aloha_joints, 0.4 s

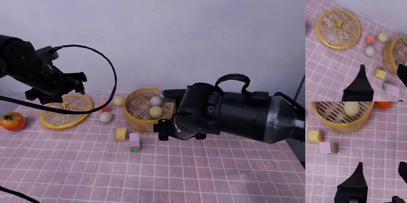R joints 55 95 -72 -25 60 64, 278 -53 159, 43 -2 -90, 0 -100 2, 65. L joints -7 81 -70 7 50 -34, 369 265 229, 54 3 -84, 33 -93 18, 62. Camera 13 26 522, 74 -1 -67, -1 -100 0
[-0.129, 1.410, -1.228, 0.125, 0.878, -0.600, 0.62, 0.962, 1.658, -1.262, -0.429, 1.047, 1.113, 0.66]

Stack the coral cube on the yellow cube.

[-0.188, 1.951, -1.715, 0.213, 1.049, -0.820, 0.61, 0.726, 1.278, -0.844, -0.499, 0.912, 1.058, 0.70]
